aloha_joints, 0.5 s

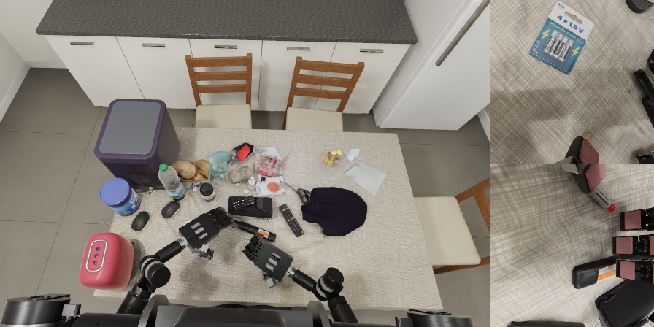R joints 95 -85 -112 -65 -60 -46 34, 307 -88 16, -18 75 -64, 98 22 -2, 64, tips -28 90 162, -13 153 179, -26 178 157, -22 199 131. L joints 83 84 115 94 129 33 44, 344 134 100, -33 -80 -50, -86 3 51, 115, tips -32 -93 163, 49 -213 208, 46 -239 182, 45 -258 151. Camera 79 -17 1371, 47 1 -88, 3 -100 0
[1.442, 1.461, 2.001, 1.633, 2.243, 0.580, 0.776, 0.94, -0.032, -0.093, 0.163, 0.049, -0.213, 0.208, 0.046, -0.239, 0.182, 0.045, -0.258, 0.151, 1.664, -1.478, -1.949, -1.134, -1.043, -0.796, 0.588, 0.55, -0.028, 0.090, 0.162, -0.013, 0.153, 0.179, -0.026, 0.178, 0.157, -0.022, 0.199, 0.131]

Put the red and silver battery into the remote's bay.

[1.442, 1.461, 2.001, 1.633, 2.243, 0.580, 0.776, 0.94, -0.032, -0.093, 0.163, 0.050, -0.213, 0.208, 0.047, -0.239, 0.182, 0.045, -0.258, 0.151, 1.674, -1.485, -1.946, -1.103, -1.035, -0.808, 0.571, 0.54, -0.027, 0.091, 0.161, -0.010, 0.151, 0.177, -0.026, 0.178, 0.157, -0.022, 0.199, 0.131]
